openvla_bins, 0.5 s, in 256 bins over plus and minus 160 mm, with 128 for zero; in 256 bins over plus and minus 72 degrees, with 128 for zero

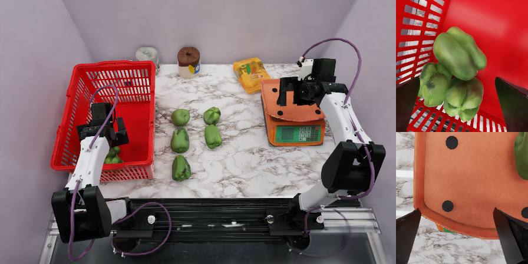R 366 -127 948, -10 -20 97, 99 -9 9, 103. L -351 45 932, -39 2 92, 89 -24 39, 103. Camera 959, 0 -49 -87

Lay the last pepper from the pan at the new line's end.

213 91 140 135 129 130 255 128 128 128 128 128 128 254
